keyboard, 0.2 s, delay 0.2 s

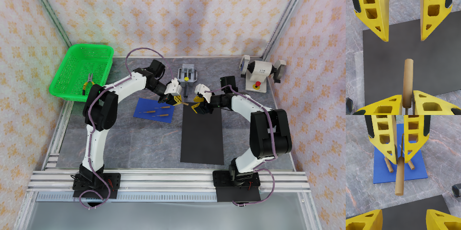R 99 799 512, -80 54 24, 30 1 95, 35. L 25 803 531, 80 56 -21, -29 5 -96, 7. Camera 928, -1 87 49, 100 1 0

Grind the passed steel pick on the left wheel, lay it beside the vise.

R> x1 L> d1 s2 x7
